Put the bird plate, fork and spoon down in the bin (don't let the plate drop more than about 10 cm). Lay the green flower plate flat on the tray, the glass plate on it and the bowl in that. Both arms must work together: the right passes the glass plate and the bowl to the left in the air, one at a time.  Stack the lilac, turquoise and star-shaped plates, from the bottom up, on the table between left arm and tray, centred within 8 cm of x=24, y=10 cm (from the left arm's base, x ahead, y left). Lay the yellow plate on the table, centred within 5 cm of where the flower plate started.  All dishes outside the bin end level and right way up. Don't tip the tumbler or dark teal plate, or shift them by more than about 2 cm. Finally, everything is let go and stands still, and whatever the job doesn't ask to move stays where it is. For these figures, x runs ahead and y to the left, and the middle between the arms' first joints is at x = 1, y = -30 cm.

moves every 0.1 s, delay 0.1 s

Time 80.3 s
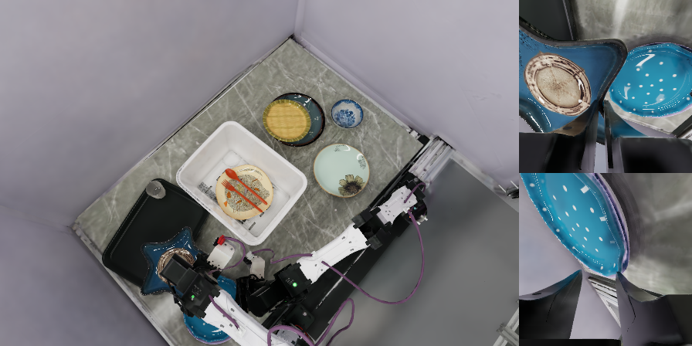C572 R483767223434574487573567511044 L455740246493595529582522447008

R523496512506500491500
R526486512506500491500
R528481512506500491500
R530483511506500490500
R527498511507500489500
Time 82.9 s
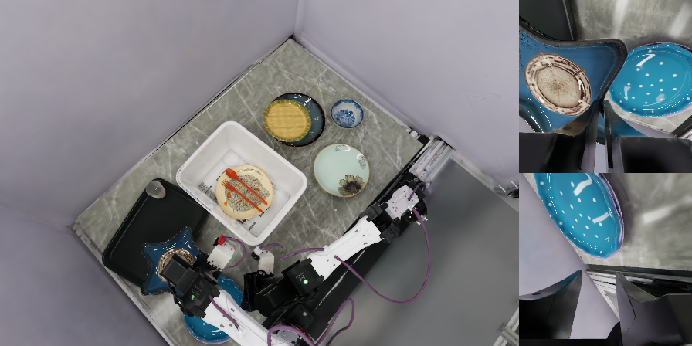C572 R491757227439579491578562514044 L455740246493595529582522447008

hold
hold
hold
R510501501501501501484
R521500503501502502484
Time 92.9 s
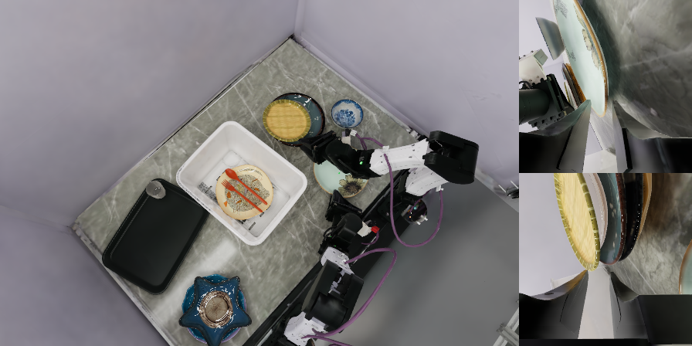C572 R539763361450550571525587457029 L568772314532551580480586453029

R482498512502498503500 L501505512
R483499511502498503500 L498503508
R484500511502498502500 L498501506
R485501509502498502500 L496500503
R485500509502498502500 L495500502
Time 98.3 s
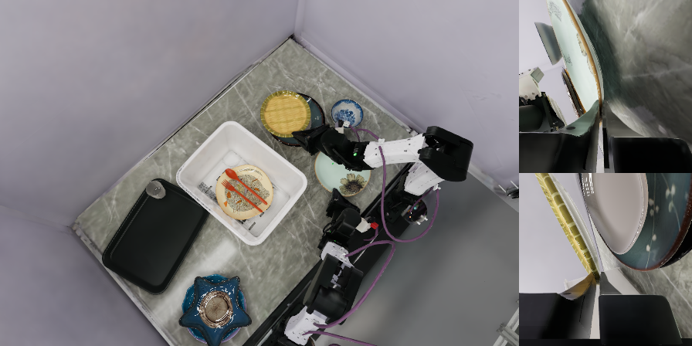C572 R531755367447546571520588458006 L569774318534551579480586453004

R511468492491492496495 L499473496
R518458488490485495495 L497467491500499501497
R533461482490477495495 L494462474500498501497
R542470477491469493495 L491463458499496502497
R553493470491463491495 L486467441497494504497
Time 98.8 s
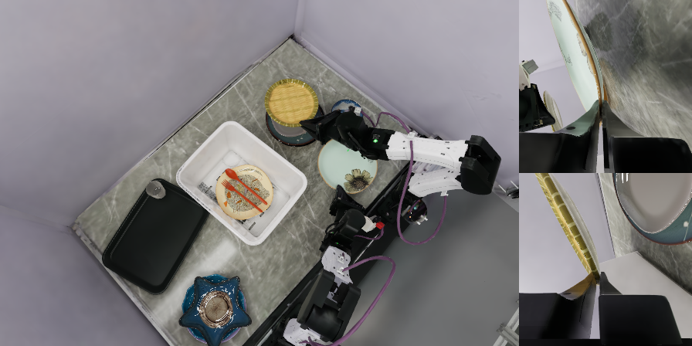C572 R538734367440548564521587455006 L569758315535544582482590460004

R557511464491459488495 L485470434496492504497
R558518456491456489495 L481473431495489505497
R559518449492454491495 L475478430494487506497
R559518438493453495495 L468483430493484507497
R558514431495452498495 L459488431492482509497
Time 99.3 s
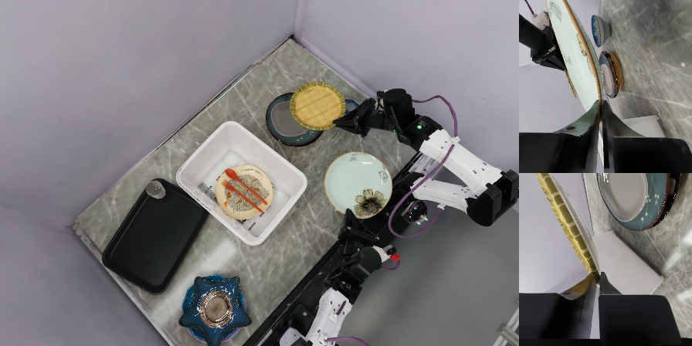C572 R564732364429558541542581459006 L569735289535537586486593465004

R553518424497454502495 L449491435491479510497
R549522420498455506495 L440493439490477512497
R540539427497461508495 L425495451489474514497
R533554434495467509495 L415491461490472514497
R523569447492474510495 L405488477491471514497
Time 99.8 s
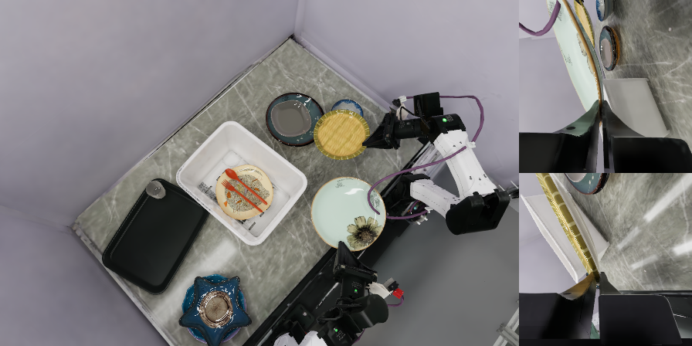C572 R587742348425564516562576481006 L556722265524537590495593463004

R515573458491480511495 L400489486492471513497
R504556472494486513495 L397496498491472514497
R498544484498491514495 L401502503490475514497
R494533491500495513495 L413508507488481513497
R491528491499498513495 L423510511487487510497
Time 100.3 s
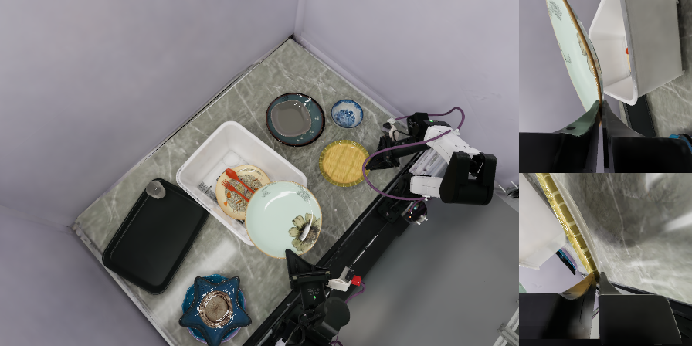C572 R595768339425566497566574488006 L517713261486536592511593465004

R490523489496499512495 L431514515487492507497
R489518487494500512495 L434513518490495504497
R491511486494500511495 L435513519492496502497
R493506484493500509495 L434513517495497501497
R494503482493500507495 L431513510497496501497
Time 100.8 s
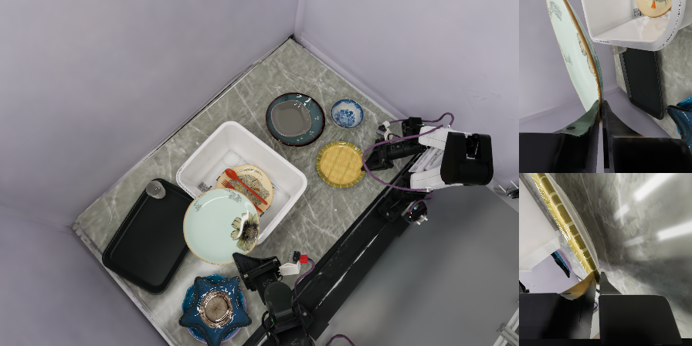C572 R594776340421562498562578492006 L484717260459543580518590460004

R495502481492500506495 L428513505499495501497
R495501480492500506495 L426516499499494502497
R495501480491500506495 L425518497500493502497
R496500482492500505495 L425525495500492501497
R496499485493500504495 L424531495500490501497
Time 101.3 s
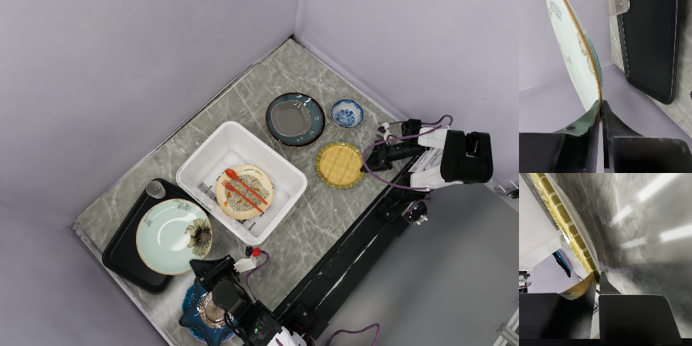C572 R593777339420560498559580491006 L454723255445545570525589462004

R497497490496500503495 L426540498500488500497
R498496494497500502495 L428546502500485500497
R498496497497500502495 L435555509501482499497
R499496498 L440560513502477499497
R499497499 L455561522503475499497
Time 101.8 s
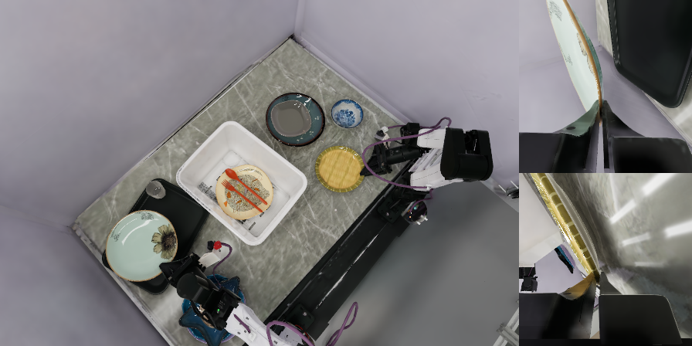C572 R593778336419558495558581489006 L430741254435550557535587465004

R499497500 L468558531504474499497
R499497502 L483541533506479501497
R499497502 L490527528507482503497
R499497503 L490520513506486504497
R499498503 L487523501505488504497
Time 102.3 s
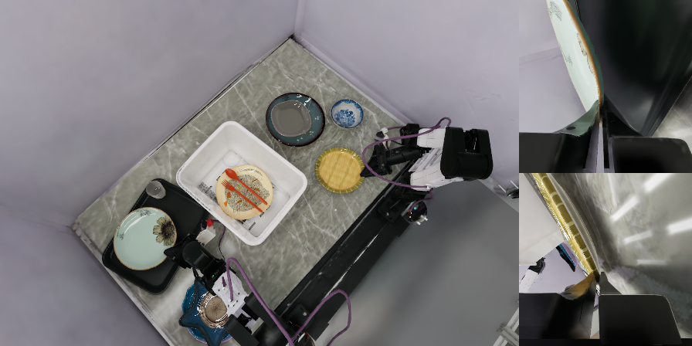C572 R593778335418558494558580487006 L426764266428554544545584471004

R499498504 L486528496503490502497
R499498504 L489532496501493501497
R499498504 L493526496500495500497
R499498503 L495519496499496499497
R499498503 L496514495499496499497
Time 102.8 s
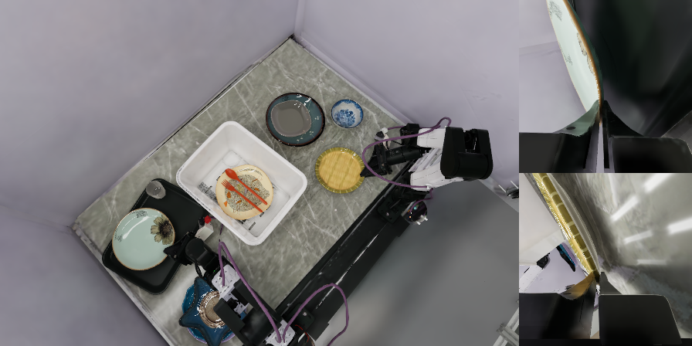C572 R593777335418558494558581487006 L424770267423549542543587477004

R499499502 L496513494498496499497
R499499502 L497515494498496498497
L498516494497496498497
L498516494497497497497
L498512496498498498497
